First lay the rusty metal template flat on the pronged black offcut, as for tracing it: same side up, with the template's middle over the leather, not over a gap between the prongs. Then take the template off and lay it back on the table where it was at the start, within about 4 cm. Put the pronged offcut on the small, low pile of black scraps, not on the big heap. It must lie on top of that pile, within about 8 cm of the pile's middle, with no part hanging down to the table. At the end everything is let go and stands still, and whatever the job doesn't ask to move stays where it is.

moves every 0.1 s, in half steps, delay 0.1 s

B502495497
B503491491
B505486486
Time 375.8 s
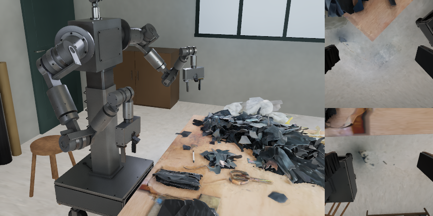C520 R461676569498600497463497407096e408657581 L559671821503600499409502459096e520649866 E500552

B506482484
B508480482
B508480480
B508480480
B508480480
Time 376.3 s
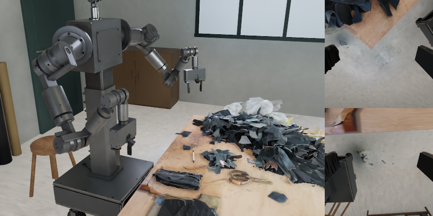C520 R456676563498600497461497408096e404657577 L561671813503600499408502461096e523649860 E500552

B508480480
B508479480
B509479480
B509479479
B509479479
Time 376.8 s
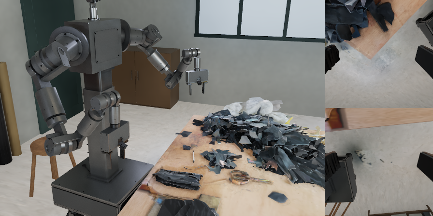C520 R447676554498600498457497410096e396657570 L564671799503600499406502465096e528649847 E500552

B509480479
B508480479
B508480480
B508480480
B508480480
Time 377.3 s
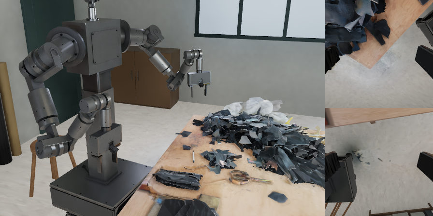C520 R439676546498600498453497412096e388657564 L566671785503600499405502470096e532649835 E500552

B509479480
B509479479
B509479479
B509480479
B509480479
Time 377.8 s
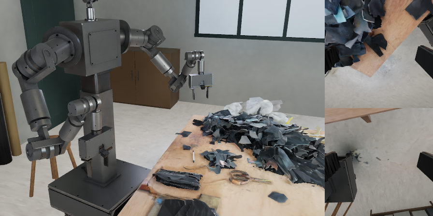C520 R430676538498600498449497414096e380657559 L567671772503600499404502474096e536649823 E500552

B508480480
B508480480
B508480480
B509480480
B509480479
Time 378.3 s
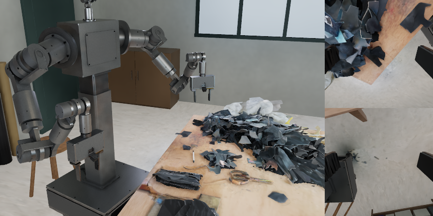C520 R421676531498600498446497416096e372657554 L568671758503600499403502478096e539649811 E500552

B509480479
B509480479
B509480479
B509480479
B509480480
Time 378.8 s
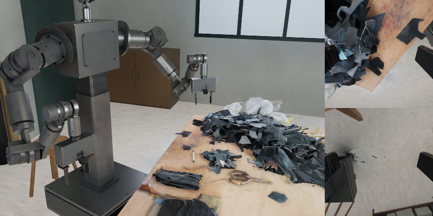C520 R413676525498600498442497418096e365657549 L569671746503600499402502482096e542649800 E500552

B509480480
B509480480
B508480480
B508479479
B507484484
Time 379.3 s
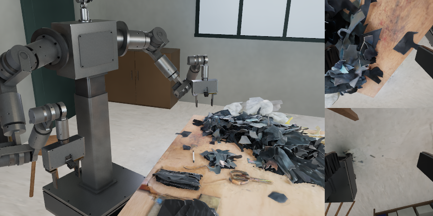C520 R404676518498600498439497421096e357657545 L569671733503600499401502486096e544649788 E500552

B506489489
B504493493
hold
hold
hold
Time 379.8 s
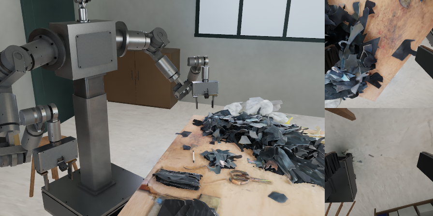C520 R397676514498600498437497423096e351657542 L568671724503600498401502489096e545649779 E500552

hold
hold
L495508491500506500460
L488514482500514500460
L476528468501520502482
L471540454501522502494
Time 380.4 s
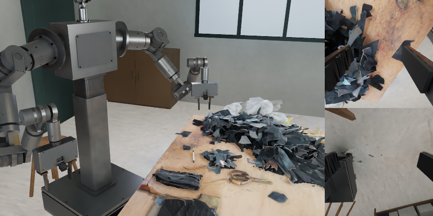C520 R397676514498600498437497423096e351657542 L566674721502600498400502496059e544650778 E500552

L459554440503524500500
L452564431503526500500
L451574427501528502500
L451580427501528502500
L456580436501528502500
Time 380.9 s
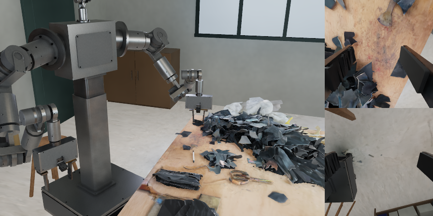C520 R397676514498600498437497423096e351657542 L557688705502600499402502517055e540653773 E500552

L459582443501528502500
L471572461503526500500e478512482
L481560477503524500500
L489542486501518502500
L495526497501516502500
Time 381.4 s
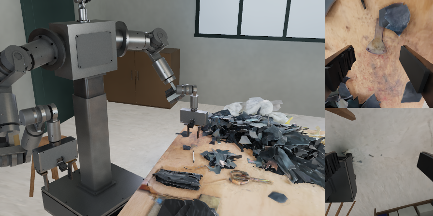C520 R397676514498600498437497423096e351657542 L548708692501600500409501541055e534655767 E500552

L500512500500510500500
L501504502
hold
hold
hold
L499514498500502500472
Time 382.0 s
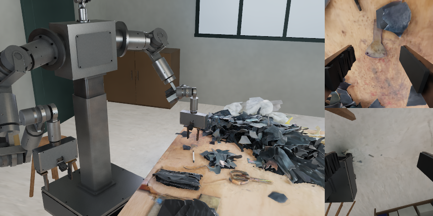C520 R397676514498600498437497423096e351657542 L547711691500600500412500548055e534655767 E500552

L498528494500506500472
L498544494500508500489
L497556493500508500500
L497544497500508500500
L498528501501508502500
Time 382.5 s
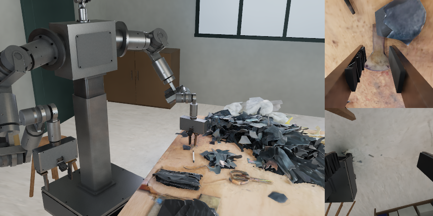C520 R397676514498600498437497423096e351657542 L547720689500600500415501552028e533656768 E500552

L498516501
L500508500
L500504500
L500504500
hold
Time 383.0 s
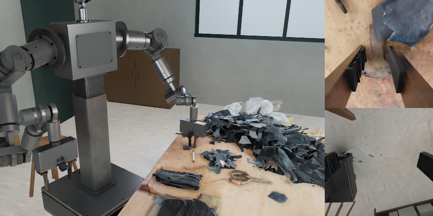C520 R397676514498600498437497423096e351657542 L547724690500600500417500555028e533656768 E500552

hold
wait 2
L497500497
L495500494
L498498494499500498483
L500498497499500498483
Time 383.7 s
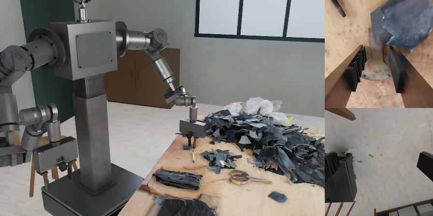C520 R397676514498600498437497423096e351657542 L546725689500600500417500556028e532656767 E500552

L500500500500500500492
L500500500500500500493
L500500500500500500493
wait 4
L504500505
L505498509
L511498517
L516498523
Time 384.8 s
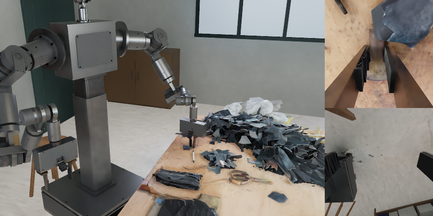C520 R397676514498600498437497423096e351657542 L547724689500600500417500556018e533656768 E500552

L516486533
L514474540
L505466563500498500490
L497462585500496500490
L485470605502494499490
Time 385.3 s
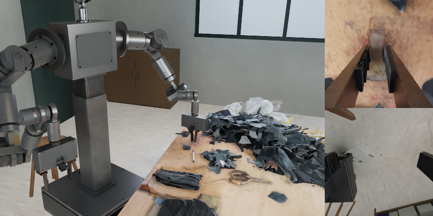C520 R397676514498600498437497423096e351657542 L550719700500600499417500555018e535655778 E500552

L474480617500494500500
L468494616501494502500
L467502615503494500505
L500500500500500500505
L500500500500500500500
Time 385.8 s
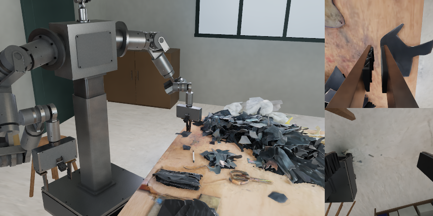C520 R397676514498600498437497423096e350657542 L544715728500600500414500551009e532651807 E500552

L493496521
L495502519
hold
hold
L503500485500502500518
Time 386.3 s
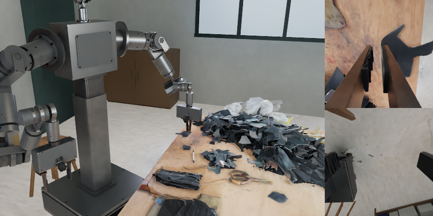C520 R396676514498600498436497423096e350657542 L544714728500600500414500551010e533652805 E500552

L507500468500502500518
L513500437500504500505
L518500415500506500500
L520500411
L520502414500506500500
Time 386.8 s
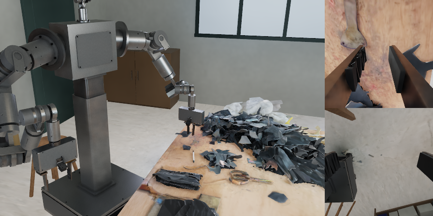C520 R397676514498600498436497423096e350657542 L547715714500600500415500553028e535654793 E500552

L513504440500506500500
L507504464
L503504485
L502500496
hold
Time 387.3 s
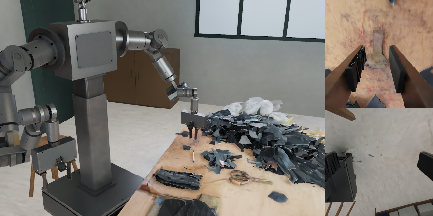C520 R396676514498600498436497423096e350657542 L549716703500600500417500556028e536655780 E500552

hold
L500518500500502500500
L502536499
L501538502
L500532503500502500500
L498520501
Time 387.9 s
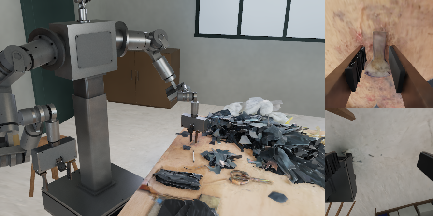C520 R396676514498600498436497423096e350657542 L550722702500600500417500556028e535655781 E500552

L498510501
L500504500
L500502500
hold
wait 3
L500500500500500500482
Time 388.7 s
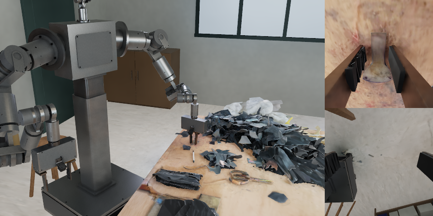C520 R396676514498600498436497423096e350657542 L550725703500600500418500557028e535655781 E500552

L500500500500500500482
L500500500500500500493
L500500500500500500494
L500500500500500500494
L500500500500500500504
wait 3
L500498500
L500494500
L500490500
L500486500
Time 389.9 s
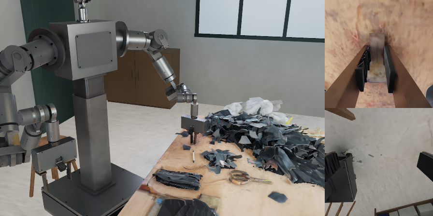C520 R396676514498600498436497423096e350657542 L550724703500600500418500557017e535655781 E500552

L500492500
hold
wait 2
L498488510
L495478519
L487478550500498500500
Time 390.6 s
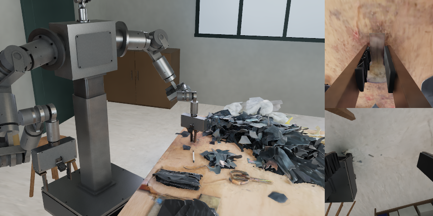C520 R396676514498600498436497423096e350657542 L549721704500600500418500557017e535655784 E500552

L478478577500494500500
L470486602500492500500
L467492618500492500500
L471502607501490502500
L476510587501490502500
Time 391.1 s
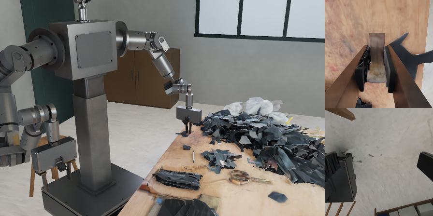C520 R396676514498600498436497423096e350657542 L542717727500600499414501552017e532652805 E500552

L483512555502492499500
L490514532503494500500e472502526
L495510512e481506508
L497504503
hold
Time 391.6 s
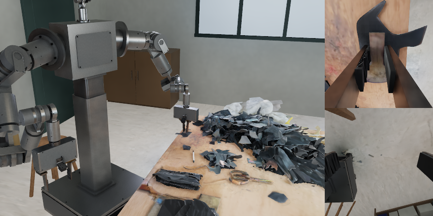C520 R397676514498600498436497423096e350657542 L539719738500600500412500547017e527650817 E500552

hold
L502508499
L500516497
L499516498
L500514500
L500510500
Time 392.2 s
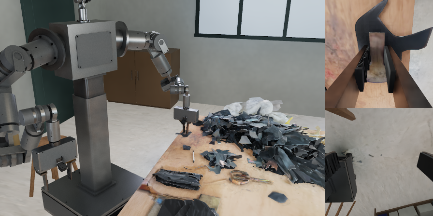C520 R397676514498600498436497423096e350657542 L539722738500600500411500546017e526650816 E500552

L500508500
L500504500e484508500
L500502500e484508500
hold
hold
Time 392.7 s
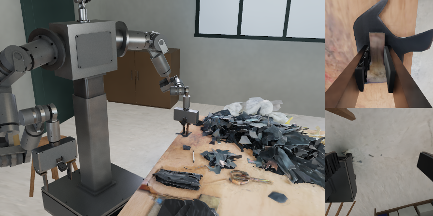C520 R397676514498600498436497423096e350657542 L540723738500600500411500547017e524652816 E500552

hold
hold
L500500500500500500514
L500500500500500500512
hold
hold
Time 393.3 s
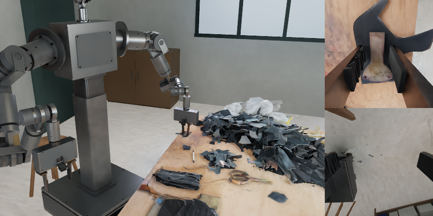C520 R397676514498600498436497423096e350657542 L540723738500600500412500547029e524652816 E500552

L500488500
L500476500
L500464500e495504497
L500456500e496506495
L500466497
